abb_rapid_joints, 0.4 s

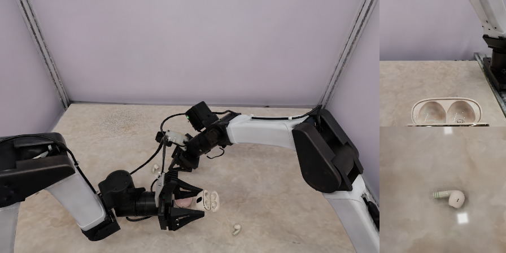R joints 44 136 106 -25 -25 -30, 365 59 58, 7 67 -74, 99 -12 -2, 47. L joints -56 116 33 86 32 -2, 171 -17 141, 3 -100 4, -100 -3 1, 53. Camera -146 -6 657, 75 2 -66, 3 -100 0
T_ROB_R: MoveAbsJ [44.5,135.6,106.0,-25.2,-25.3,-30.1], vmax, fine, tool0;
T_ROB_R: g_MoveTo 47.2;
T_ROB_L: MoveAbsJ [-56.2,116.2,33.0,86.4,31.9,-2.1], vmax, fine, tool0;
T_ROB_L: g_MoveTo 53.4;

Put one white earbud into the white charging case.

T_ROB_R: MoveAbsJ [44.4,137.3,108.5,-23.7,-25.0,-28.6], vmax, fine, tool0;
T_ROB_R: g_MoveTo 47.3;
T_ROB_L: g_MoveTo 42.8;
